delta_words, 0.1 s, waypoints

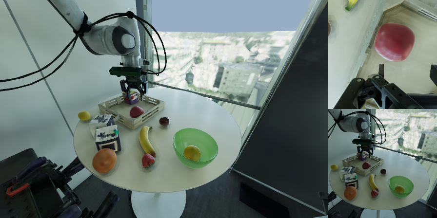R -148 262 562, 1 100 -2, -98 1 18, 71. Camera 377, 2 50 87, 100 -3 0

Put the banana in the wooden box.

R right 10 near 40 tipaway 1 ccw 2 tipleft 1 close 1
